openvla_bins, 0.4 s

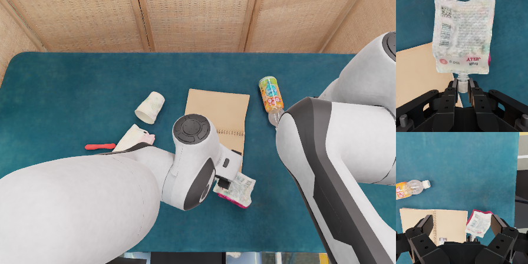R 238 27 606, -1 36 93, -8 93 -36, 85. L 40 127 795, 16 41 90, -41 86 -32, 15. Camera 868, 1 -36 -93

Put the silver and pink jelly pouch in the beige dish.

128 128 128 128 128 128 255 128 129 129 128 130 129 0
